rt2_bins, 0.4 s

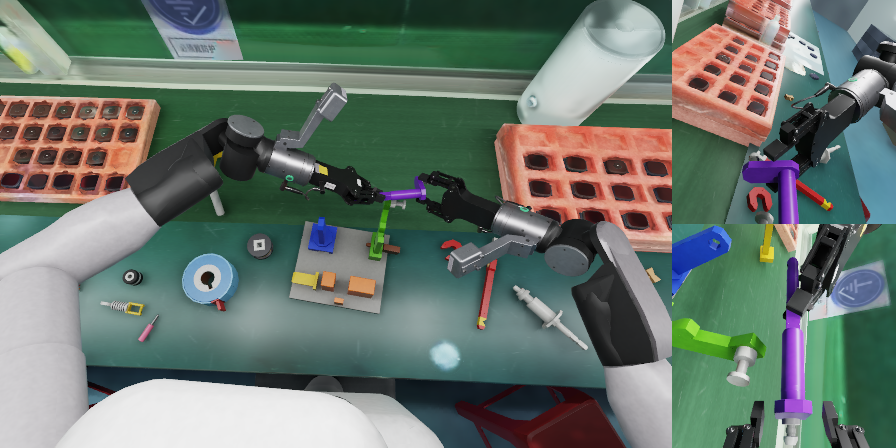R 434 -193 223, 53 77 -36, 48 8 88, 44. L 418 -100 227, -12 -90 -41, -87 -10 48, 12. Camera 142 -32 841, 33 1 -94, 4 -100 0

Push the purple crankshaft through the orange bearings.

0 130 131 126 128 128 127 127 128 128 128 128 128 128 255
